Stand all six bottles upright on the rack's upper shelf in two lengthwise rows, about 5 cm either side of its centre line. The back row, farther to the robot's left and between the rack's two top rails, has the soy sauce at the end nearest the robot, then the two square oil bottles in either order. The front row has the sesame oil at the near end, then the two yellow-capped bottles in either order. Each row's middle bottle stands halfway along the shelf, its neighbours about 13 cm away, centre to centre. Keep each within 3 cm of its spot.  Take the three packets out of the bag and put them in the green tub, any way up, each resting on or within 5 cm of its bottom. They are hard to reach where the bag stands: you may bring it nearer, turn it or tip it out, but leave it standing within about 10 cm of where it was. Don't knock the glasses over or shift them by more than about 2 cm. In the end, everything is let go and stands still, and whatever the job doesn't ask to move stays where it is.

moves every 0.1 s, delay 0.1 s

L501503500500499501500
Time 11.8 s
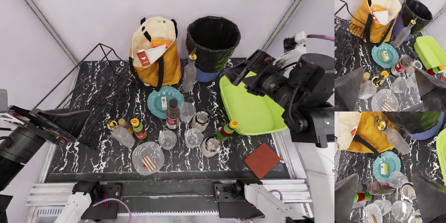C564 R554599334473535590585552505087 L440588297535513593588461472087

L502507499500499502500
L503512498501497504500
L501514498502495505500
L499513497504493506500
L495511498506490506500
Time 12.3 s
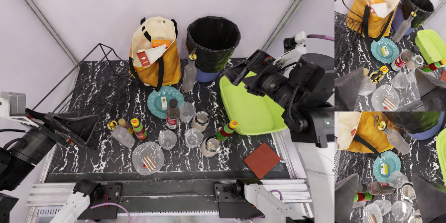C564 R554599334473535590585552505087 L444594296538518591588463470087

L492510500507489507500
L491509501507488506500
L488507502508486506500
L488508501508486506500
L489509499508487505500
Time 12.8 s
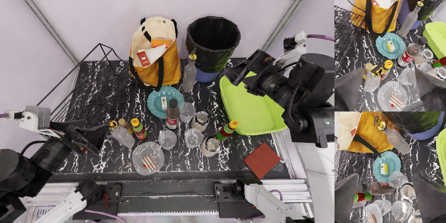C564 R554599334473535590585552505087 L448603293534519592592474471087

L487510499508486505500
L486512499508485505500
L487514498507485505500
L488520497507484505500
L487525496507483505500
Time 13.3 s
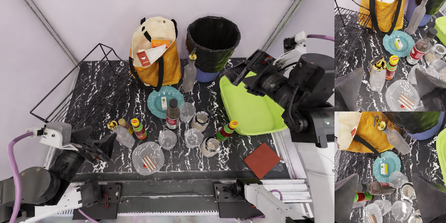C564 R554599334473535590585552505087 L450611290529517594596487473087

L487534498508483507500
L486539499508483508500
L486535505508485507500
L488526508507488505500
L490515510506491502500
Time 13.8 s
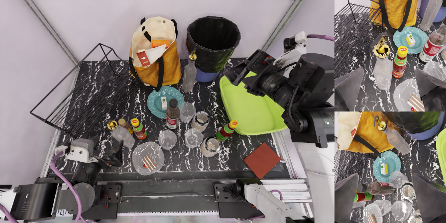C564 R554599334473535590585552505087 L450626288517513598599499483087

L492505511505494499500
L494498509504495498500
L496497506503497499500
L499496504
L499499503
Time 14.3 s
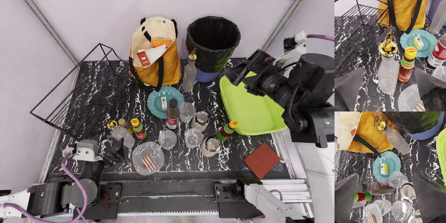C564 R554599334473535590585552505087 L448629291511509599599500489087

L498500503
L498500502
hold
L498500501
L498500501
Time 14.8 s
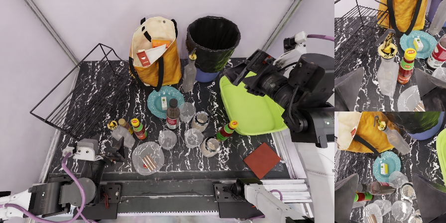C564 R554599334473535590585552505087 L449629291511508599599500489087

L498500500
hold
hold
hold
L500505505
L500509510
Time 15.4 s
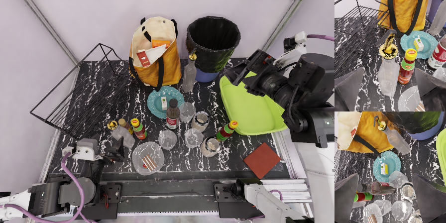C564 R554599334473535590585552505087 L448629292510508599599500489087

L501514517
L505514521
L510510523501504498485
L514507524501506497485
L516501519502507497474
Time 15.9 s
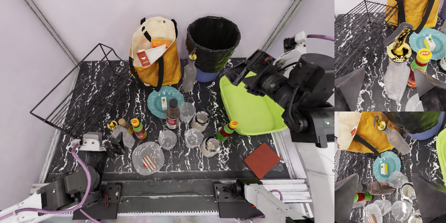C564 R554599334473535590585552505087 L445636299504510599600503496078

L517499514502507497484
L516497507502507498488
L512495504502505497500
L508495502501503498500
L505496502
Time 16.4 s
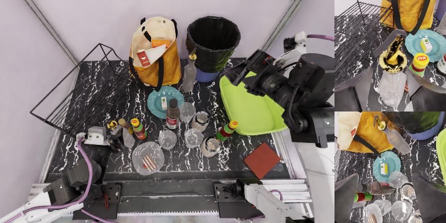C564 R554599334473535590585552505087 L448637303508509599600502491057

L504497502
L504497502
L503496501
L502496501
L501496500
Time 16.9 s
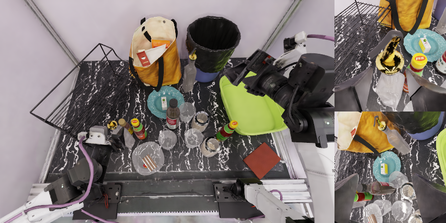C564 R554599334473535590585552505087 L449638303510510599599502490057

L500496500
L500497500
L500497500
L500497500
L500497500
L500498500
L500498500
L500498500
L500498500
L500498500
L500498500
L500498500
hold
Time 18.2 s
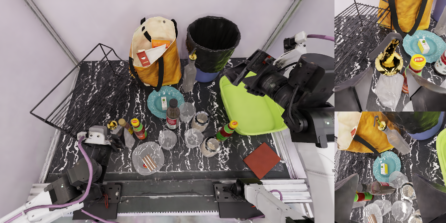C564 R554599334473535590585552505087 L449637303510509599599501490057

hold
hold
hold
L500500500500500500460
L500500500500500500460
L500500500500500500460
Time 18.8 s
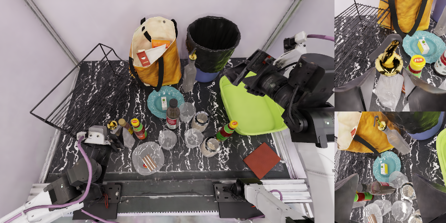C564 R554599334473535590585552505087 L449637303510509599599501490037

L500501500500500500474
L500501500500500500474
L500501500500500500474
L500494500502500497490
L501488501503500495490
L501477499504500494490
L500466497504500493490
L500450494504500493490
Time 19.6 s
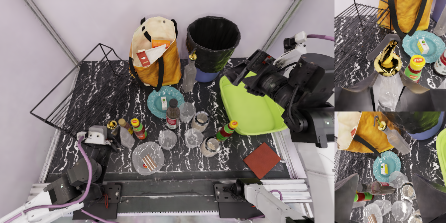C564 R554599334473535590585552505087 L449636303510509599599502490027

L499437491504499492490
L497433489504498493490
L494438489502497495490
L492448489500496499490
L491454490498496501490
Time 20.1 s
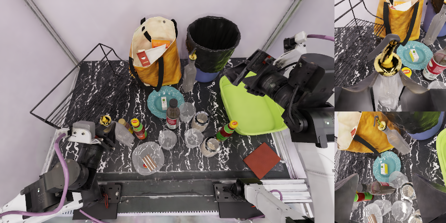C564 R554599334473535590585552505087 L451616300514506599599499486027

L492463491498496502490
L491470492498496502490
L490482495499496500490
L490490497500496499490
L490494499501496497490
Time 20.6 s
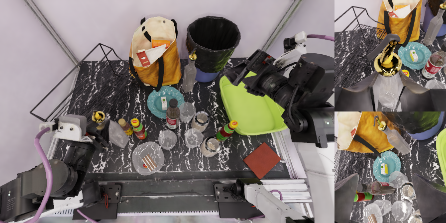C564 R554599334473535590585552505087 L451605297514510599599504486027

L492494499501496496490
L492492499502496495490
L493491499502496495490
L493491500502497495490
L495492500502498496490
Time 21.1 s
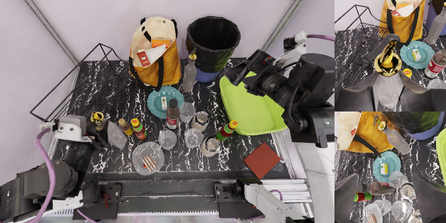C564 R554599334473535590585552505087 L450605296511510599599505488027

L497494500501499497490
L500495500
L501497500
L502499500
L503501501
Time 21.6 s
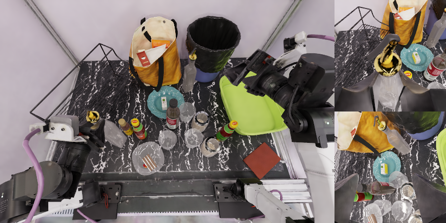C564 R554599334473535590585552505087 L448603296510509599599502490027

L503501501
L502501501
L503502500
L502502500
L502502500
L502502500
L502502500
L502502500
L501502500
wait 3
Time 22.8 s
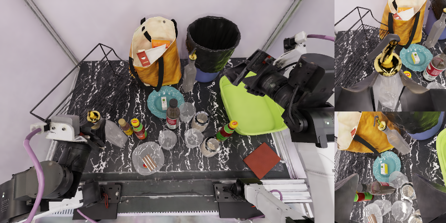C564 R554599334473535590585552505087 L449603296511509599599501489027

hold
hold
L495496503
L490490505
L482481510500499500490
L476472513
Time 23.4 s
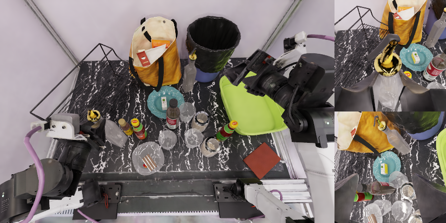C564 R554599334473535590585552505087 L448603298510509599599501490027

L474465515
L478466516501503502490
L486470519500506503490
L493473522499508504490
L495470528499510503490
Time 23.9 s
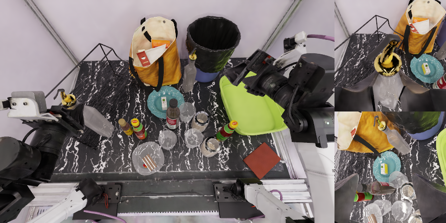C564 R554599334473535590585552505087 L434592305500509600600499500027

L495465532501510502490
L493457540502511501490
L491451545504511500490
L490446550505511500490
L490446553506511501490
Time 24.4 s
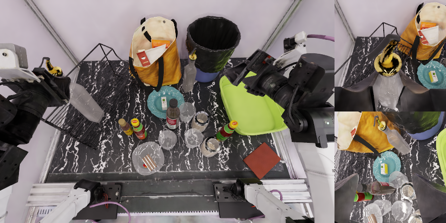C564 R554599334473535590585552505087 L425583323498515599600499502027

L491449551506511501490
L490449548506510501490
L488455546506509501490
L487461544505508502490
L486474546505508502490
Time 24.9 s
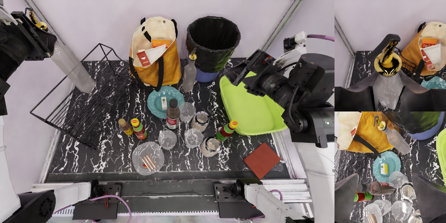C564 R554599334473535590585552505087 L417570348503514599600497497027

L485482547504508502490
L487492544504508502490
L488496539503509502490
L494497526504509502490
L499492515505508502490
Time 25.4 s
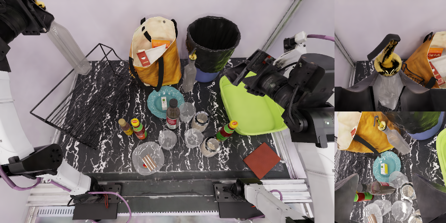C564 R554599334473535590585552505087 L408571370508515598600496492027

L503488503506507503490
L506481496508506503490
L505479493509505503490
L504481494508504503490
L503482491508503503490
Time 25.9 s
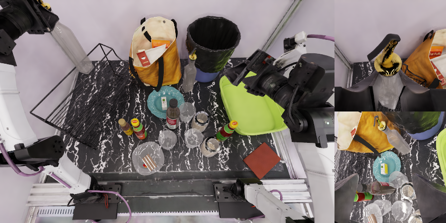C564 R554599334473535590585552505087 L407575375513516598599496488027

L503483488506503503490
L503484487506502502490
L503485487505502502490
L503485487505502502490
L504484486504502502490
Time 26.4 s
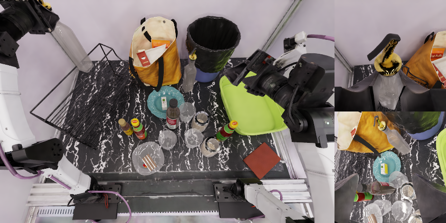C564 R554599334473535590585552505087 L407576376513514598599497487027

L504480485505502502490
L505476484506502502490
L505476485506502502490
L504477485506502501490
L504479486505502501490
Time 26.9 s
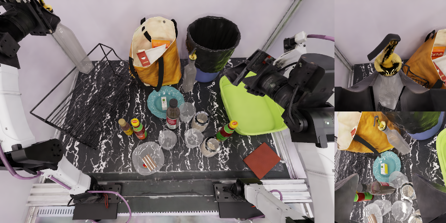C564 R554599334473535590585552505087 L407576375513515598599497487027

L503485490504502501490
L501493497
L499502504
L497507508
L496507508
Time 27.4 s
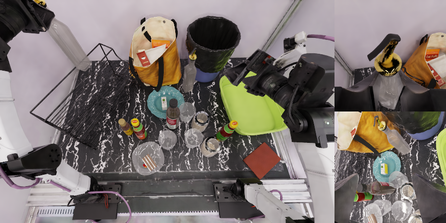C564 R554599334473535590585552505087 L409569370516510598599499484027

L496507508
L497507508
L497506507
L498504506
L499500502
L500496499
L500494498
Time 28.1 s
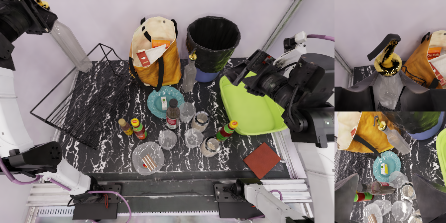C564 R554599334473535590585552505087 L408573373516512598599498485027

L500494498
L500494498
L500494498
L500494498
L501495498
L501495498
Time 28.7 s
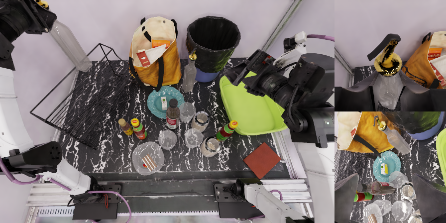C564 R554599334473535590585552505087 L408572373515512598599498485027

L501497498
L501498498
L501499498
L501499498
L498506500
L495513502
L498523508
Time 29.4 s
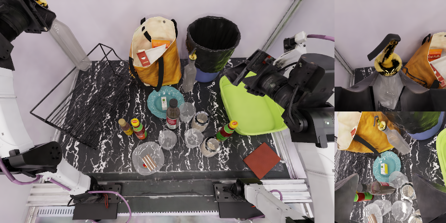C564 R554599334473535590585552505087 L408572373515511598599499485027

L502530512
L506531515
L510529517
L512527517
L515524516503501500490
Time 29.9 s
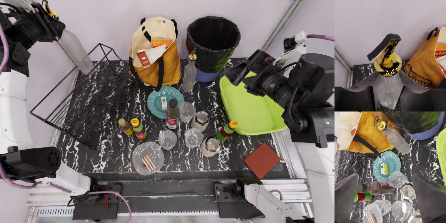C564 R554599334473535590585552505087 L407585378514514598599498486027

L515522514504500500490
L513522514503500500490
L513522514503500500490
L513522514503500500490
L512522514
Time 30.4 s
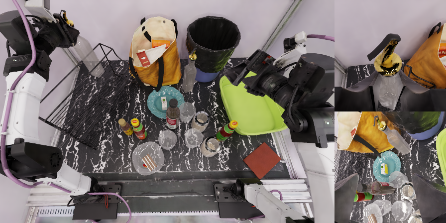C564 R554599334473535590585552505087 L412595384514513598599499486027

L510524513
L508522512
L506521512
L505521510
L504523509497500499490
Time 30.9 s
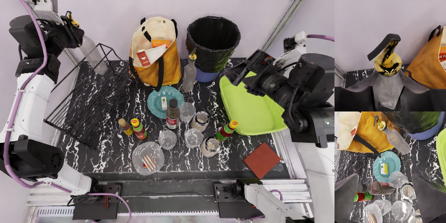C564 R554599334473535590585552505087 L414596387514508599599501486027

L504526508495500499490
L504527507495500498490
L504528507495501498490
L504528507495501498490
L504524506495501498490
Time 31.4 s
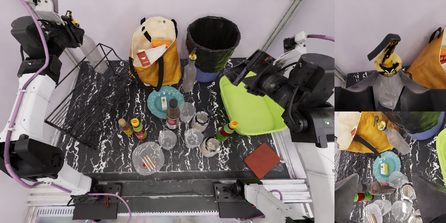C564 R554599334473535590585552505087 L414598387514507599599501486027

L503516505496501499490
L502507502
L501507500497500499490
L500507500497500499490
L500507500497500499490
L501507500497500499490
L501507500497500499490
L501507500
L500507500
L500506500
L500506500
L501506500
L500506500
L501506500
L500506499
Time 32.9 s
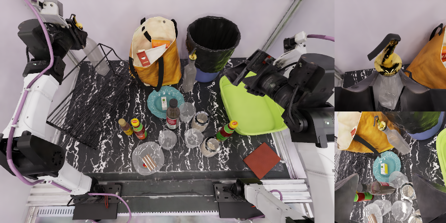C564 R554599334473535590585552505087 L415601389514508599599500486027

L500506499
L501506499
L500505499
L500503499
L500500499
L500500499498500500531
L500500499499500500531
L500500499499500500529
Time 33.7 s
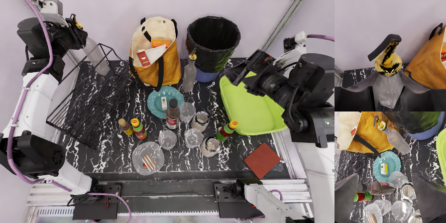C564 R554599334473535590585552505087 L415601389514511598599499486040

L499496500
L499491500504500502500
L499488500505500503500
L499487500505500503500
L497483487505500503500
L495478473505500503500
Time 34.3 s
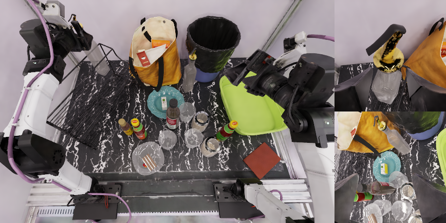C564 R554599334473535590585552505087 L416604389514514598599496486057

L494476459505501503500
L496473448504501502500
L507477450505504502507
L518488457503505502507
L540508467501509502513
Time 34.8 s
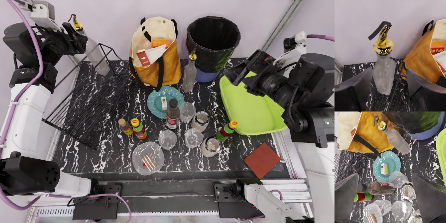C564 R554599334473535590585552505087 L417596376515509598599498485060

L556520476500512502509
L570525482501514502514
L571523485502513502508
L567518487504511501513
L564515488506510501508
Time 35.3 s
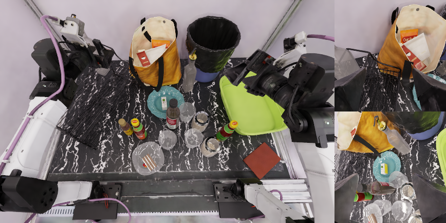C564 R554599334473535590585552505087 L442604368534512593594497467079

L563514490506509500506
L563514491506509500500
L564516494506509500500
L564524498504510500500
L565534501502510500500
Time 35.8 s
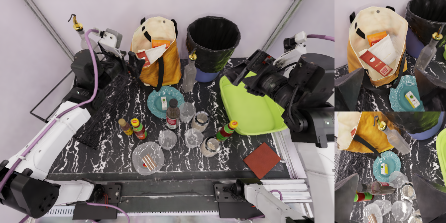C564 R554599334473535590585552505087 L471608363550506586587499450086

L565537502501510500500
L565535502502510500500
L566532502503510499500
L564528508504511498500
L562522513505511497500
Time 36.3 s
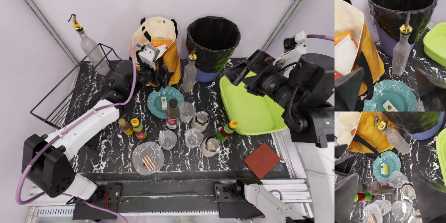C564 R554599334473535590585552505087 L499624362564508576576499435086

L551513521506510496500
L543510523505510495500
L528504519505508496500
L518500515504506496500
L508496507503504497500
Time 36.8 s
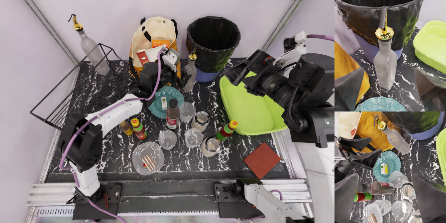C564 R554599334473535590585552505087 L517634370573505569569499427086

L504491503503503497500
L501491502502502498500
L500493502
L499494502
L498496502
